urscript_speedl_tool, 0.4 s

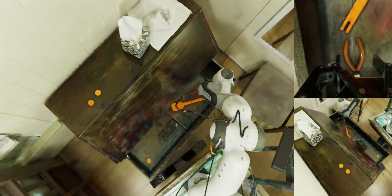R 434 1507 332, 2 100 -2, -71 3 70, 66. Camera 1576, 0 98 18, 100 0 0

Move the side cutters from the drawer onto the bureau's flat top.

speedl(in_tool([-0.011, 0.002, 0.004, 0.01, 0.00, -0.22]), a=5)
rq_move(62)
